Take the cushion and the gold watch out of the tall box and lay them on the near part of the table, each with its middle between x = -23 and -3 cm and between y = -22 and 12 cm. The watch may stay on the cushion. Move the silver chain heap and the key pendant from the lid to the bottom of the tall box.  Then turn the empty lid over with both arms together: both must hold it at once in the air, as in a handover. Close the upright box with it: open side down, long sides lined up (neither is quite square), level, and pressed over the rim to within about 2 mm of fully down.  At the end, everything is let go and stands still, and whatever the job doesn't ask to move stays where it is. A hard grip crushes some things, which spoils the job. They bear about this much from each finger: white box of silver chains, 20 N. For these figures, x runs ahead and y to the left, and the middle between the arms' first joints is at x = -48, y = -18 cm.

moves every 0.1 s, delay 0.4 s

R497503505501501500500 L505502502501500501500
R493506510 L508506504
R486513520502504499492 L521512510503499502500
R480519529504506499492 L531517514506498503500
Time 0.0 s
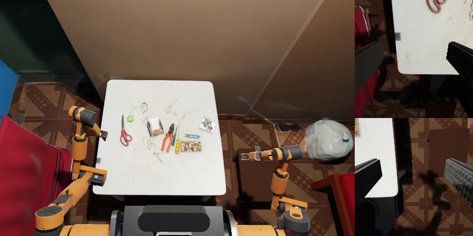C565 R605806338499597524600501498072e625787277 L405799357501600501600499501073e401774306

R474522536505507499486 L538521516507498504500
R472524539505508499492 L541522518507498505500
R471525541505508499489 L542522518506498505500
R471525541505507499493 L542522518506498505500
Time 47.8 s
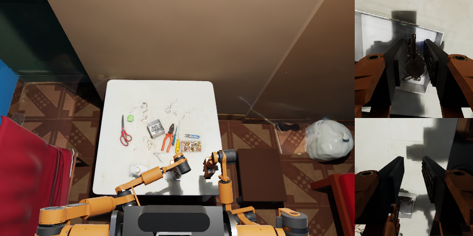C565 R550840323501600500508500400023e572793259 L510872334500600501599500513021e449780288

hold
hold
hold
hold
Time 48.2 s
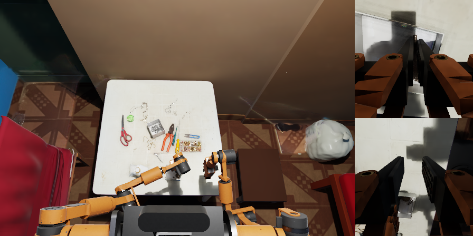C565 R550840323501600500508500400023e572793259 L510872334500600501599500513004e448780288

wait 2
L500499500
L500497500
L500493500
L500490500
L500489500
L500489500
L500492500
L500495500
L500497500e497499505
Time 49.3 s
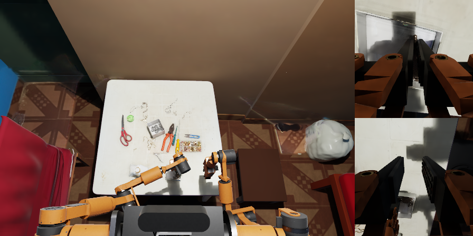C565 R550840323501600500508500400023e572793259 L510869334500600501599500513004e448780288

Le497499505
hold
hold
hold
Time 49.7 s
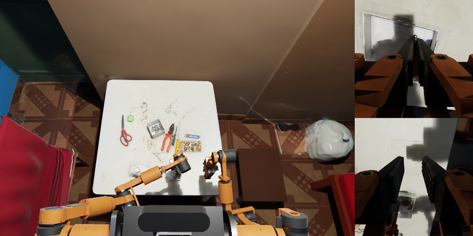C565 R550840323501600500508500400023e572793259 L510867333500600500599500513004e448780288

L499497501
L499493501
L498486505
Re509502506 L497481509500499500500
Re511502507 L493478519502497500500
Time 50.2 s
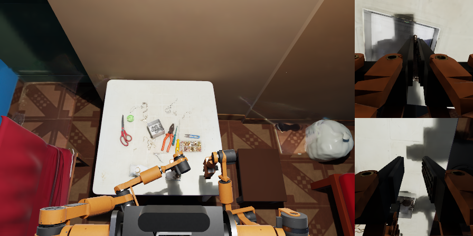C565 R550840323501600500508500400023e572793259 L510866333500600500599500513004e447780289

L489477527504496500500
R493501500500501499500 L485479536505495499500
R487502499500501498500 L482481542506494499500
R472505497500503496500 L481482545506494499500e484490523
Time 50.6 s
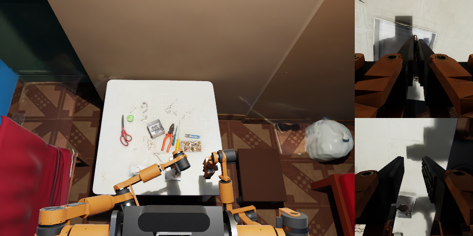C565 R550839324501600500508500400023e573793260 L508859338500600501599500515004e446779291

R461508497500505495500e483494507 L481483545506494499500e483488524
R453509496500505495500e480492511 L480486546507494499500
R453510496500505494500 L481489546507494499500
R451510496500505493500 L480494547506493500500
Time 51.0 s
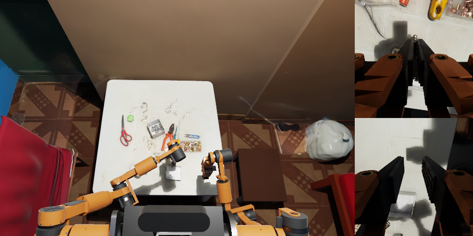C565 R544841323505600500505499400023e569792261 L501851354501600509597497523004e442776297

R454510497500506494500 L481498546506493500500
R458512497500504495500e481486520 L480499548506494499500e487484521
R463515498500502495500e490488527 L480500548506494499500e487482522
R473517501500501495500 L481500544506494499500
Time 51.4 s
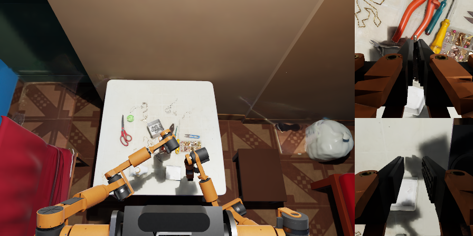C565 R527845321512599499498499400023e560788263 L495846371502598518595493530004e437773305

R477517501500501496500 L484500538505495499500
R486512502 L489500526504497500500
R495508503 L494499515502498500500
R499505502 L497500507e496493507
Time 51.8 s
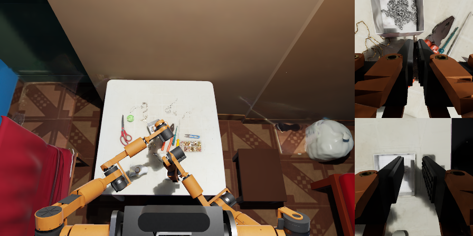C565 R508851320521598498492499400023e550781272 L486846393501596527591488539004e433766313

R503503501e505498511 L500499502e495496505
R504502500e505499508
R505501501
R505502501
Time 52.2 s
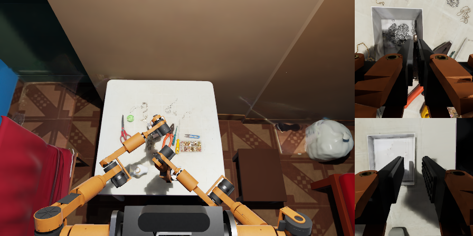C565 R503855320522597498493500400023e550778281 L483846400500595531590487542004e433763316

R505502500
R503501500
hold
hold
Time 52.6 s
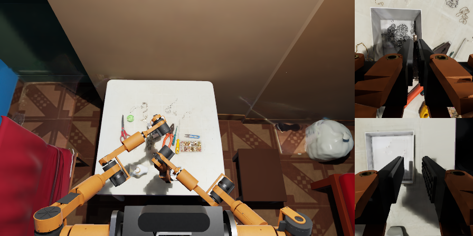C565 R503855320522598498492500400023e551777282 L483846400500595531590487542004e432762317

hold
hold
hold
L496501502
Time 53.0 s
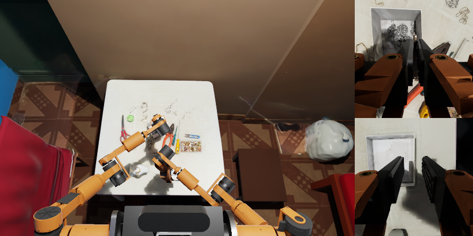C565 R503855320523597498492500400023e551777283 L482846400500595531590487542004e432762317

L493501505
L487503509
L482504512
R500503500501500503500e510504504 L483506511
R500506500501500506500e519510502 L486509510
R502513500501500511500 L492513505
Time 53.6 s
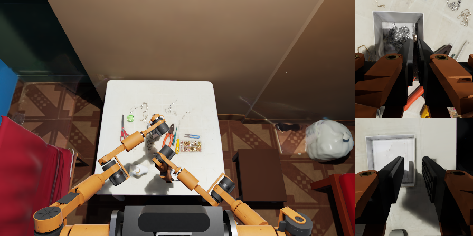C565 R503855320523597498491500400023e552778283 L480846402500595531590487542004e431761317

R501519498501501516500 L497515502e499498502
R503523498500501512500 L500517500e502497502
R503523499500501506500 L500518500
R501520499 L500517500
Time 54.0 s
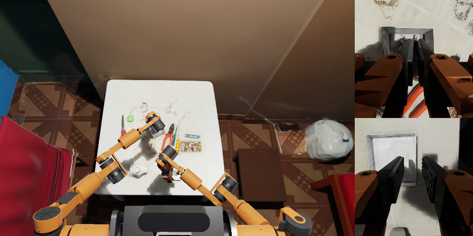C565 R503857321513599500491501400023e558781282 L474851406500595531590487542004e429760319

R500517499 L500516500
R500511499e504500505 L500513500
R500505500e505499507 L501511500
R501502502 L501507501
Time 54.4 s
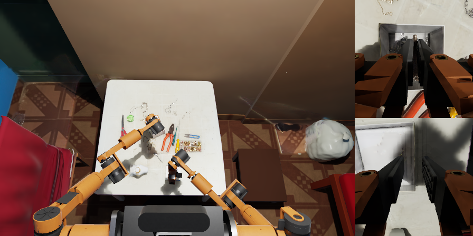C565 R503866320501600500490500401023e567787278 L474858406500595530590487543004e431759319

L501504500
R500500500500500500482 L500501500501500500514
R500500500500500500482 L500500500500500500514
R500500500500500500489 L500501500500500500511
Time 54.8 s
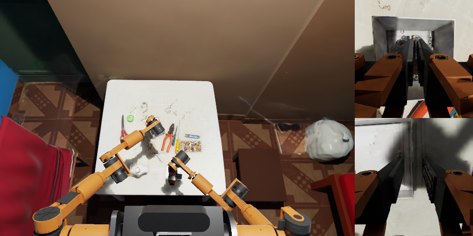C565 R504870320501600499490500400023e568787279 L474863406500595530590487543004e434758319

hold
hold
hold
hold
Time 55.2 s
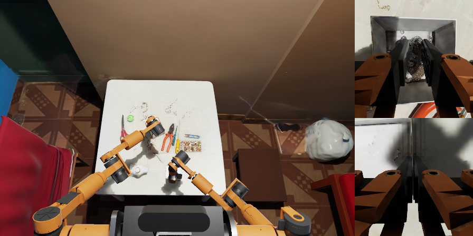C565 R504870320501600499490499400001e568787279 L473863406499595531590487542016e434757319

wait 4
R500497500 L500496498
R500495500 L500492497
R500488500 L499484495
R500482500500500501500 L499476493
R499475501501501503500 L497473490502501499500
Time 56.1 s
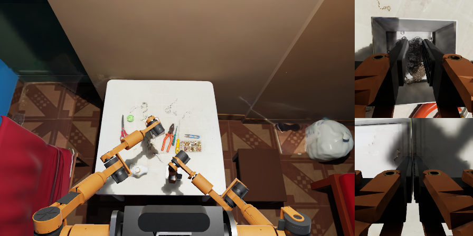C565 R504870320501600499490499400002e569787279 L474862406500595531589486543017e433758319

R500470501502502503500 L497473487503502499500
R500469506503503507500 L492481482509506497500
R498469512504504511500 L491485480515509494500
R498473520505507515500 L486493473518511492500e440548439
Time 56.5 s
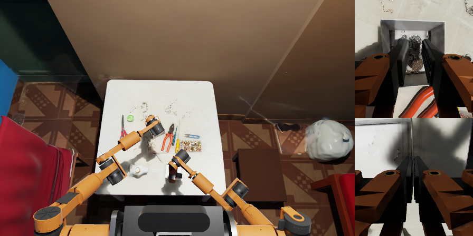C565 R503862320499600500490500401002e570788279 L474853404501595533590485542017e424764316

R496476527507508519500 L485495472521513490500e441544427
R497478531507509520500 L483498470522513490500
R496478532507510521500 L484497470522513491500
R494479532508510521500e519510473 L486497469522513491500
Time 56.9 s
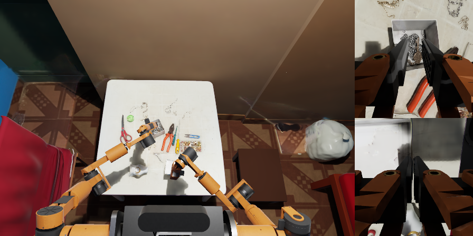C565 R502848325483598507483504402002e577790277 L471845396514585550592470526017e404777301

R493480531508509521500e514509471 L488496469522513490500
R488483531507509521500 L495497467522513491505
R484486533507509521500 L501498465522514491505
R480488532507509520500 L509499463521514490510
